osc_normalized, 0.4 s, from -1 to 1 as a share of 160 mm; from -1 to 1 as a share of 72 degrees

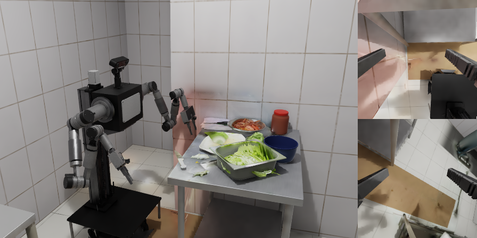R 401 -415 0, 59 -4 -80, 46 -80 38, 92. L 441 409 -28, 33 1 -94, 3 -100 0, 92. Base. Camera 1173 -1619 851, -36 87 -34, 92 39 0

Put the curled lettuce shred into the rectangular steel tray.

[0.007, 0.002, 0.180, -0.001, -0.003, 0.003, -1.00, 0.003, -0.005, 0.174, -0.003, 0.001, 0.002, -1.00, 0.000, 0.000, 0.000]
